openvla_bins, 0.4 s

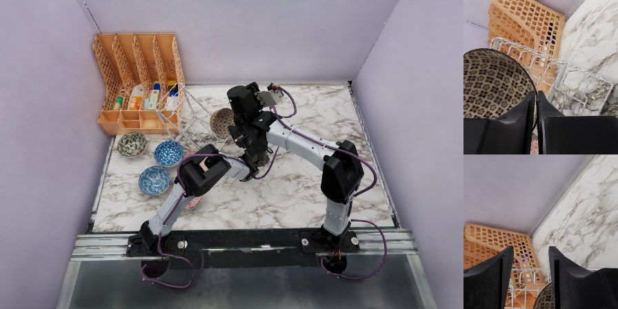R 40 -214 905, 17 -70 70, 56 65 52, 43. L 1 -107 999, -42 -80 42, 39 27 88, 5. Camera 941, 0 -50 -87

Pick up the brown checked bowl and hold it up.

128 128 128 128 128 128 116 142 107 138 137 124 131 0
